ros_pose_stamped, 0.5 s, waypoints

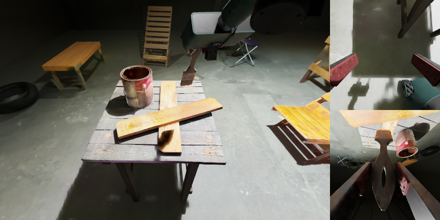R 801 -110 393, 72 17 -67, -22 98 1, 35. L 467 410 -307, 44 1 -90, -2 -100 -2, 86. Base. Camera 346 -2 553, 74 -1 -67, 0 -100 0
right_pose: {position: {x: 0.8012, y: -0.1099, z: 0.3931}, orientation: {x: -0.098, y: 0.908, z: 0.051, w: 0.405}}
right_gripper: {position: 0.0347}
left_pose: {position: {x: 0.4674, y: 0.4096, z: -0.3071}, orientation: {x: -0.974, y: 0.011, z: -0.225, w: 0.006}}
left_gripper: {position: 0.0860}
base: {forward: 0.0000, left: 0.0000, turn_left: 0.000}

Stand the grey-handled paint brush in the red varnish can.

right_pose: {position: {x: 0.8011, y: -0.1099, z: 0.3928}, orientation: {x: -0.098, y: 0.908, z: 0.050, w: 0.405}}
right_gripper: {position: 0.0000}
left_pose: {position: {x: 0.4673, y: 0.4095, z: -0.3072}, orientation: {x: -0.974, y: 0.011, z: -0.225, w: 0.006}}
base: {forward: 0.0206, left: -0.0134, turn_left: 0.044}
